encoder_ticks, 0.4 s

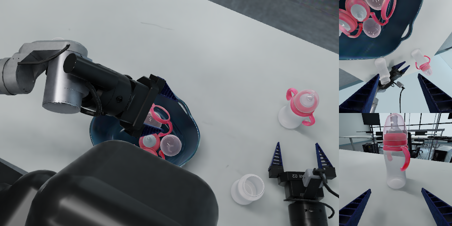R joints -13 -53 50 -73 132 38 93, 445 -276 59, 90 41 -12, 41 -91 0, 102. L joints -36 66 -33 -135 69 60 -60, 327 60 214, 28 -54 -80, 94 -2 35, 75. Camera 90 -62 1037, 28 14 -95, 44 -90 0
1899,1447,2617,1222,3548,2483,3111,102,1635,2800,1672,509,2833,2736,1370,75

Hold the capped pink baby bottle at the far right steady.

1904,1451,2604,1207,3536,2462,3096,103,1649,2804,1682,511,2828,2712,1381,76
